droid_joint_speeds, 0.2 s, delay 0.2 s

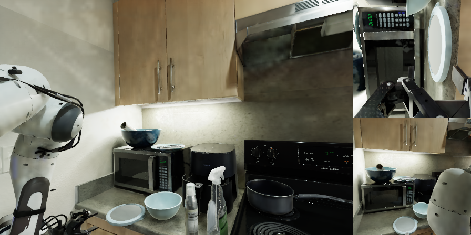R joints 31 65 20 -109 -128 81 76, 545 311 46, 97 -26 -4, -4 1 -100, 56. Camera 2 -309 472, 92 39 1, 39 -92 -2

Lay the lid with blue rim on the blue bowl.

[0.02, 0.26, -0.12, 0.29, -0.11, 0.02, 0.00, 0.43]
